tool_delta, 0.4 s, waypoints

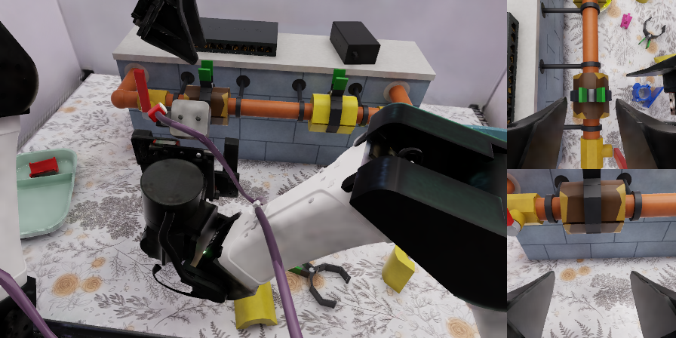R -72 353 404, 6 -5 100, 100 3 -6, 85. L -76 220 493, 82 57 -7, -7 -3 -100, 55. Camera 519, 3 69 72, 100 -4 0

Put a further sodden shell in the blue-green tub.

R491503518500502493501 L500500500500500500501
